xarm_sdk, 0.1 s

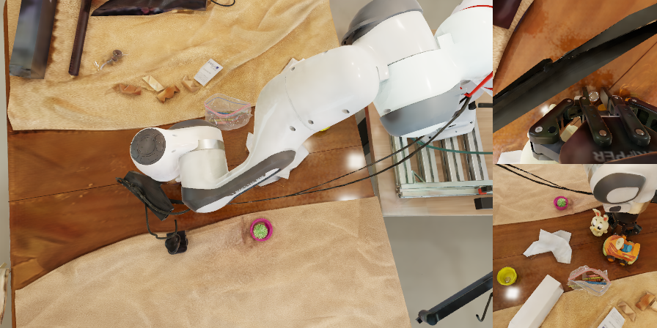R 699 171 13, 0 1 -100, 72 -69 0, 27. Camera 525 344 974, -1 -21 -98, -100 5 0
arm.set_servo_cartesian([698.8, 171.0, 12.6, -179.7, -0.2, 46.2])
arm.set_gripper_position(263)

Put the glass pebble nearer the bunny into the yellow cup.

arm.set_servo_cartesian([698.0, 171.1, 11.0, -180.1, 0.2, 46.2])
arm.set_gripper_position(4)
